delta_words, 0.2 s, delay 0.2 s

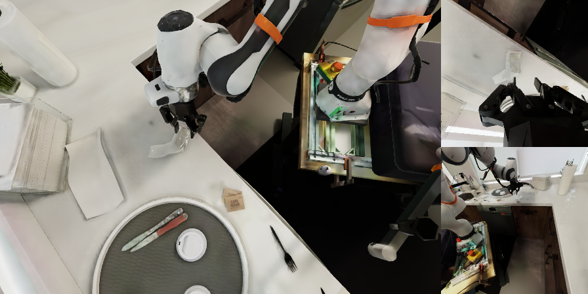R -115 642 249, -9 95 -29, 95 -1 -31, 51. Camera 737, 0 96 29, 100 0 0

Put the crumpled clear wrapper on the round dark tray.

R left 2 down 37 away 1 ccw 2 open 1
